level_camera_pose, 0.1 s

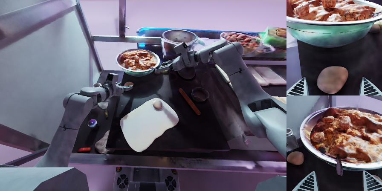R 119 432 616, -67 58 46, 57 0 82, 73. L -128 537 547, 32 54 78, 92 -1 -38, 87. Base. Head 0 50. Camera 580, 0 77 64, 100 0 0
R530608404433558546557500582073 L468634387532554578592499462087 B500500500 E500500

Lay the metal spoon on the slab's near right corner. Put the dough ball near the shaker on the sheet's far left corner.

R529609405433557546557500582066 L469636389532554578592499462088
